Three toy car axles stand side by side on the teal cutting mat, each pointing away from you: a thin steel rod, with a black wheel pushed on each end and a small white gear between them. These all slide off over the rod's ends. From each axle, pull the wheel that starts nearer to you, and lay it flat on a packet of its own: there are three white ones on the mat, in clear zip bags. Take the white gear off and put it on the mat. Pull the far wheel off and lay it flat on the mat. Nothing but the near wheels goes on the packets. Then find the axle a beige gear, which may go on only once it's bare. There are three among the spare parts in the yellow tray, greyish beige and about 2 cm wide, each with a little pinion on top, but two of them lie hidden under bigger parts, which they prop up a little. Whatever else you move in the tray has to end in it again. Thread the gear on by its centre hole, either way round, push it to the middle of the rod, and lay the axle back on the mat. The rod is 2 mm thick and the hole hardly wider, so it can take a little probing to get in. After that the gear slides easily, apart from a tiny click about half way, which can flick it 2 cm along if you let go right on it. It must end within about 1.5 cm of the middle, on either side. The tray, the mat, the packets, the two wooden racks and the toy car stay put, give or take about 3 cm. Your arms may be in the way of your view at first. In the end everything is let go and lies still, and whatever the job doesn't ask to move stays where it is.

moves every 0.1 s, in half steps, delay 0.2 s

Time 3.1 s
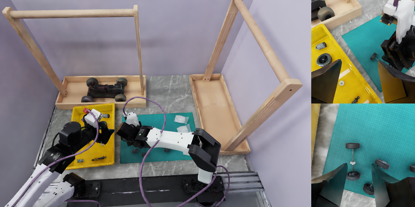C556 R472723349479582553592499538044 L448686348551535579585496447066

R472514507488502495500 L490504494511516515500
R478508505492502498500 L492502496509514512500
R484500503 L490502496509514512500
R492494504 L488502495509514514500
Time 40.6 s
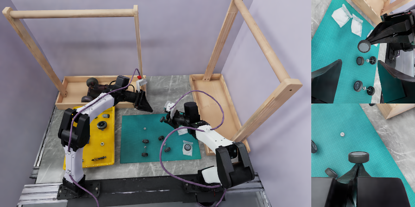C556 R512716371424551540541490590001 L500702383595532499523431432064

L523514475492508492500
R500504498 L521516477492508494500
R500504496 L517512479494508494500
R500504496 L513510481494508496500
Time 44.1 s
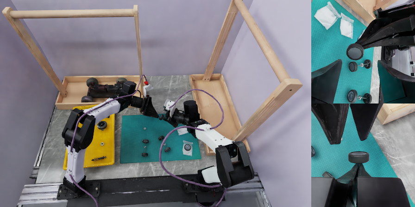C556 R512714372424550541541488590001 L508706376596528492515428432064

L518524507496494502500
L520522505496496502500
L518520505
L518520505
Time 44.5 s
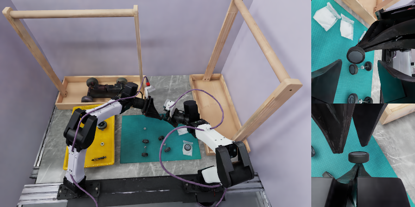C556 R512714372424550541541488590001 L510708376596528493516428432064

L518518507
L516516507
L516518507
L512516509498494500500
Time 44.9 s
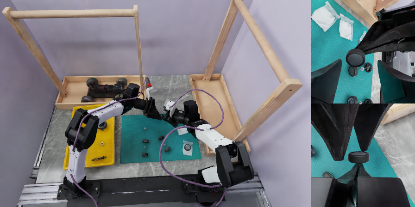C556 R512714372424550541541488590001 L512709375596528492515428433064

L510516508498494502500
L506516508498494502500
L505514510
L506514508
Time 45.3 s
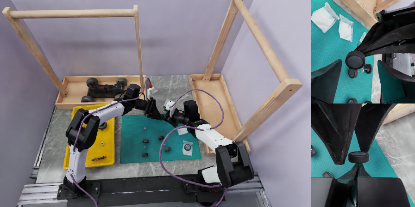C556 R512714372424550541541488590001 L513709375596527492515428433064

L506514508
L506512506
L504508504
L502504504500498500460
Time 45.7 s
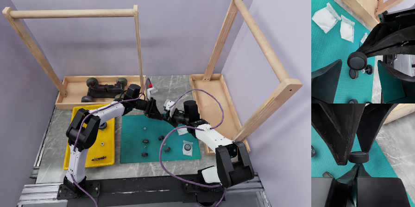C556 R512714372424550541541488590001 L513711375596528494517428433064

L500498502500500500460
L500498500500500500465
L500498500500500500485
L500500500500500500486
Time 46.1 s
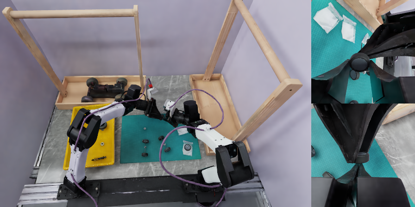C556 R512714372424550541541488590001 L513711376596528494518427434034

L500500500500500500486
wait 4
R500500500500500500519
R500500500500500500519
R500500500500500500517
hold
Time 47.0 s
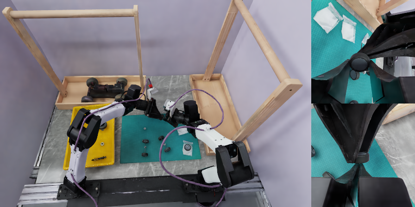C556 R512714372424550541541488590010 L513711376596528494518427434034

hold
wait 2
R504504498502500504500
R508506496504500506500
R514508495507500512500
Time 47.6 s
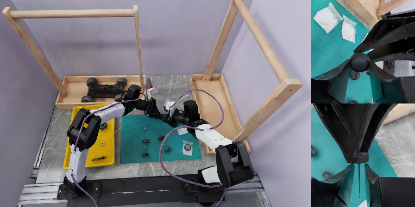C556 R512715372424550541541489591019 L513711376596528495518427434034

R518500499511498519500
R522494503517498525500
R520488503519498527500
R516486505519496527500
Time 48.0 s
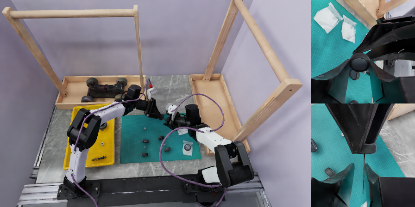C556 R514719369422548540540491591019 L514711376596528495518427434034

R512482507519496525500
R510480508517496523500
R510480504517496521500
R510480504515498521500
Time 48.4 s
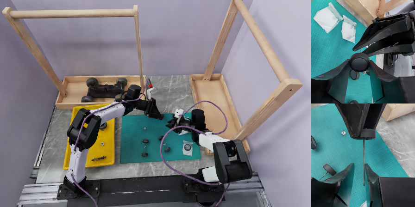C556 R517721368417537541541491591019 L514711376596528495518427434034

R512482505515498521500
R510482506513498517500
R506478508511500511500
R501474510512500507500
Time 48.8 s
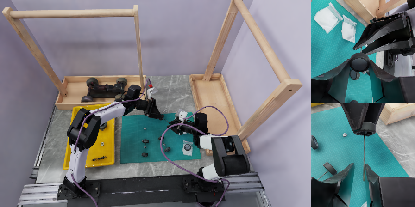C556 R519722367413527541540492591019 L514711376596528495518427434034

R502478508508502504500
R504484508506502504500
R506488506
R504490506
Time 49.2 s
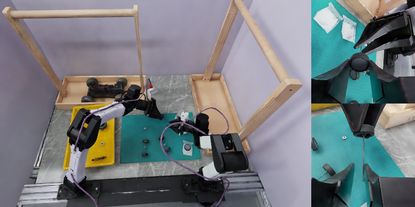C556 R519720368412524541540489591019 L514711376596528495518427434034

R504494504
hold
hold
hold
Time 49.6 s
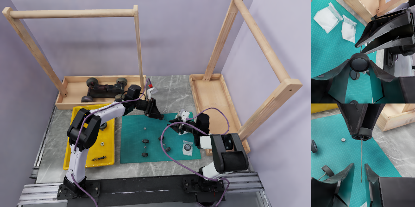C556 R519719368412522542540489591019 L514711376596528495518427434034

R502502502
R504500502
R504502502
R506502502
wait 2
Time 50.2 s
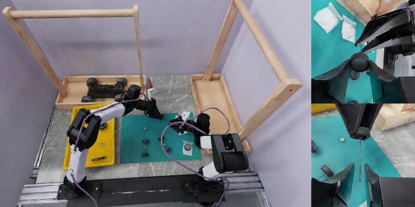C556 R520719369412522543541489590019 L514711376596528495518427434034

hold
hold
hold
hold
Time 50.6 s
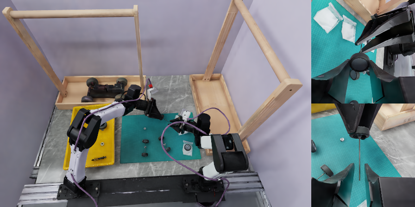C556 R520719369412522543541489590019 L514711376596528495518427434034

R500502500500500498480
R500502502500500498480
R500502502500500498489
hold
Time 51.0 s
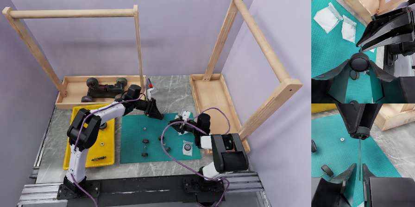C556 R520719369412522543541488590001 L514711376596528494518427434034

hold
hold
hold
hold
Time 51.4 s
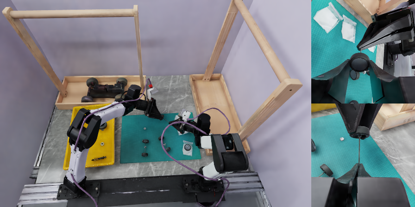C556 R520719369412522543541488590001 L514712376596528494518427434034

R506502500
R510506499
R518510493
R520514491
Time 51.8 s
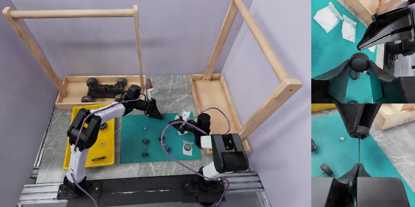C556 R520719369412523542541488591001 L513712376596529494518427434034

R523514489
R515512489
R515512489
R511514485
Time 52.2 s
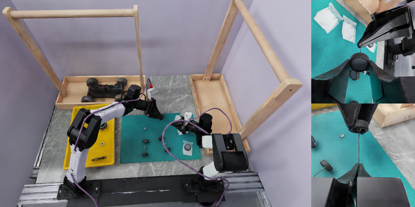C556 R524720369413523543542489590001 L514712376596528495518427434034

R513516483
R513518481
R509514482
R503510482
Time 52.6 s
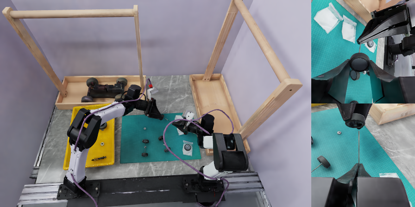C556 R526722368413523544542488590001 L514712376596528495518427434034

R499508484
R497506486
R497508486
R497506486
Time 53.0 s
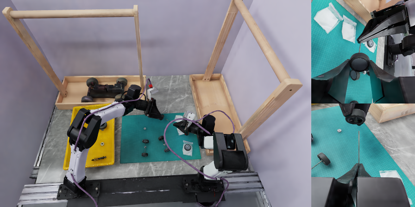C556 R527722368413523544542488590001 L514712376596528495518427434034

R499506490
R498500496
R500496502
R500494502
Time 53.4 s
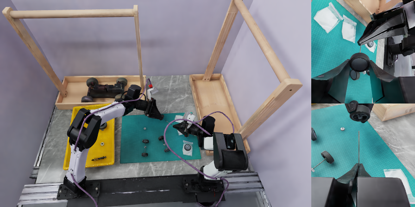C556 R526723366412523542541490591001 L514712376596528495518427434034

R500496502
hold
hold
hold
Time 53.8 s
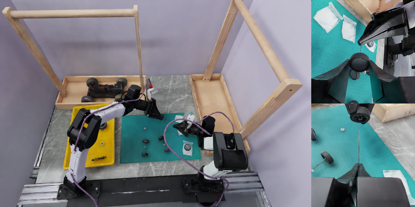C556 R526723366412523542541488591001 L514712376596529495518427434034

hold
L482490505
L466484508502498504490
L440488501503494518490
L416490498506488530490
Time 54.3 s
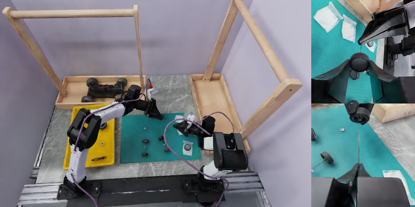C556 R526723366412522542541488591001 L513712376595529494519426435034

L412498490512482541490
L415514480514480549490
L419538474509478557490
L421556474507476560490
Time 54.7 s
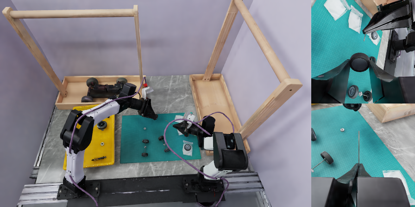C556 R526723366412522542541488591001 L503710374591542501532432434034

L419562472507476562490
L419558472507476562490
L421550472509478561490
L419544476511478561490
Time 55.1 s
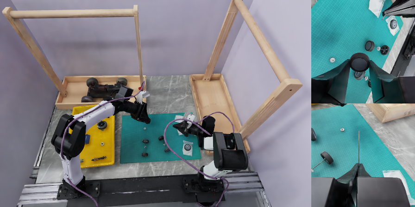C556 R526723366412522542541488591001 L492717370576564511556444439034

L417544476511476561490
L415544476511476563490
L413544476511476563490
L413542476509474563490
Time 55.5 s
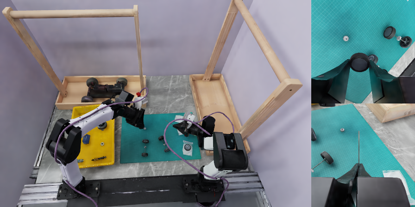C556 R526723366412522542541488591001 L484722366558579518571461442034

L415546480509474557490
L423546482509474551490
L438536489508480538490
L452532496507484528490
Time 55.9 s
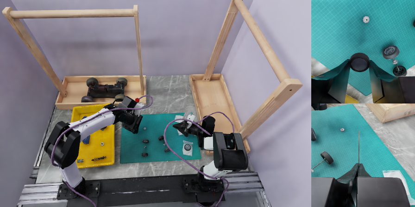C556 R526723366412522542541488591001 L474730361532592525584485448034

L466528502507486520490
L472528503505488516490
L480528505505492512490
L488528507508494508490
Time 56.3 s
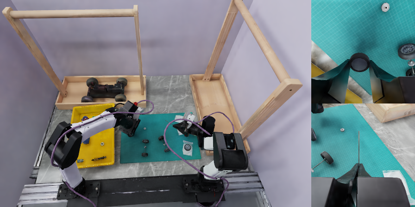C556 R526723366412522542541488591001 L469734359521594526588494452034

L492530510506494508490
L492532508506494506490
L494532510506496506490
L494528510504496506490
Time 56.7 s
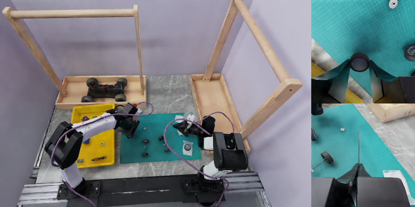C556 R526723366412523542541489591001 L468736359519594527588496453034

L494528508504496506490
L494526510504496506490
L494524508504496506490
L492522508504496506490
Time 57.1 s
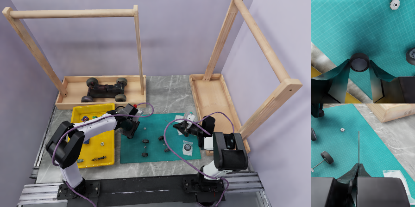C556 R526723366412523542541489591001 L468738359519594528588496453034

L492520506504496506490
L490518505504496506490
L490518505504496506490
L492516506504496508490
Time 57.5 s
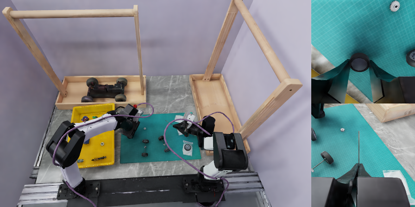C556 R526723366412523542541489591001 L468738360520594528588496453034

L492514506502496506518
L496510504502496504518
L498504504502498502515
hold
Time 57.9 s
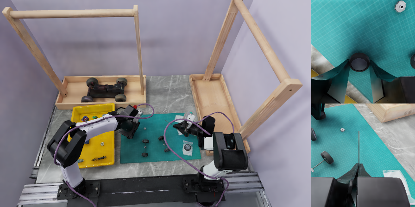C556 R526723366412523542541489591001 L468740360517594529589498454042

hold
hold
hold
hold
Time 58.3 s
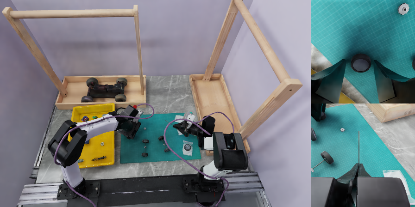C556 R526723366412523542541489591001 L467740361516594530589499455050

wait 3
R488500493 L500488498
R475498489 L500476498
R451498478 L500452498
R430496466 L500428498
R422492466 L490400499500498498500
R425488472502506502500 L482380501502494496500
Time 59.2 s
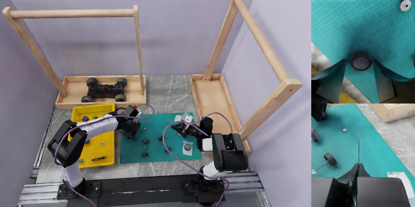C556 R520724362412524540539489591001 L466740359514595528589500455050

R450484489504510504500 L478398497502494496500
R458484496504510504500 L455418488498488498500
R462486496504512504500 L431438478494482500500
R451488487502508504500 L415444474492478502500
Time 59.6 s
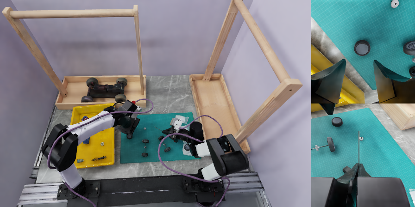C556 R510724358412525540538489592001 L465727359515594530590500456050

R447490481502506504500 L408450467494476500500
R449490485502508504500 L402464459492476502500
R451490487502508504500 L400480453488476501500
R468492494502508504500 L404496455488476501500
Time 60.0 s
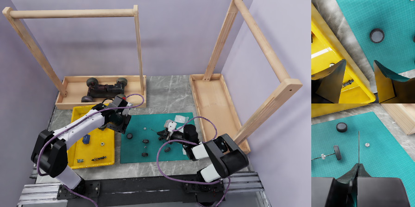C556 R503724354412525539538488592001 L455721358512594531594499465050

R486494503502508504500 L412510458488478499500
R497494512502510504500 L424516460490482499500
R498496508500506504500 L445512469492488500500
R496496504 L463512478496492498500
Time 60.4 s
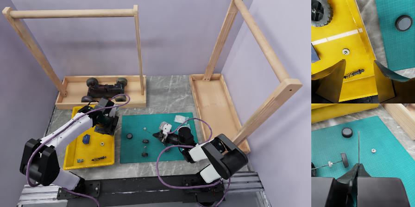C556 R498723352412525541539487591001 L438722353505596528598500481050

R494496502 L473514485
R494496500 L477518487498498496500
R496496500 L480514495
R498496500 L486508499504500496500
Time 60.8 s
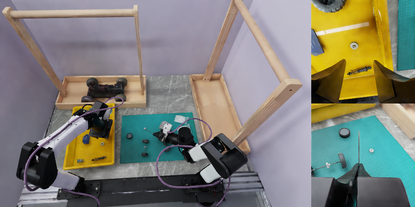C556 R498723353413525542541488591001 L432726349502597524599501486050

L490506501504500496500
L490504499504500496500
L488504501504500496500
L486504501
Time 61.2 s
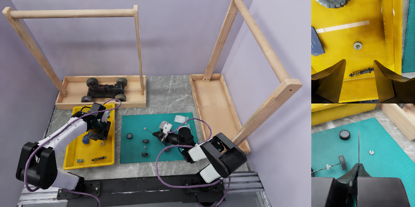C556 R498722353413523543541488591001 L430728349502597524599501487050

L490500501
L494496502504502496500
L498492504504502494500
L500492502504502494500
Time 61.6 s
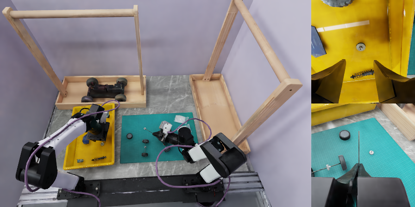C556 R498722353413523543541488591001 L429730348501597524599501489050

L500492502502502496500
L500492500
L500492500
L500494500
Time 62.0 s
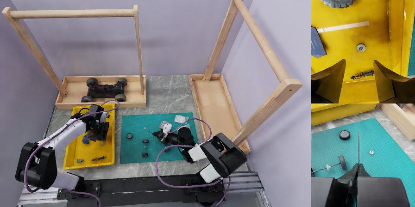C556 R498722353413523543541488591001 L429730349502597525599501489050

hold
hold
hold
hold
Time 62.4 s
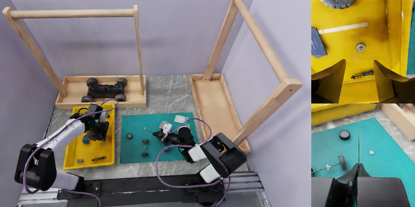C556 R498722353413523543541488591001 L429729349504597526599499488050

L500510500500500500490
L500522502500500500490
L500534502500500500492
L502542504
L502544508
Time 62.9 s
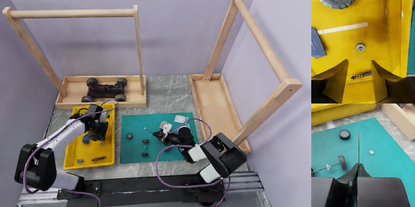C556 R498722353413523542541488591001 L429730348504597526599499488041

L503540510
L503528510
L502524508
L502526506
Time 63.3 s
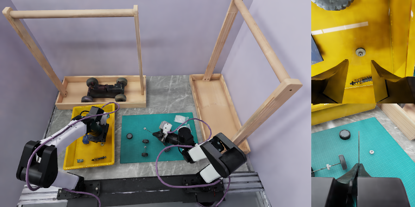C556 R498723353413524542541488591001 L429735349504597525599499488040

L502530504
L500532502
L502528502
L502522502
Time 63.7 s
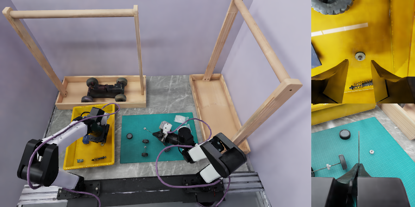C556 R498723353413524542541488591001 L429738349504597526599499488040

L502516502
L500514502
L500514500
L500514500
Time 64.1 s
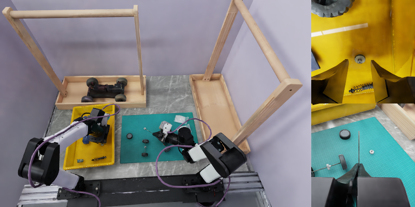C556 R498723353413524542541488591001 L429739349504596526599499488040

L500514498
L500512498
L500506500
hold
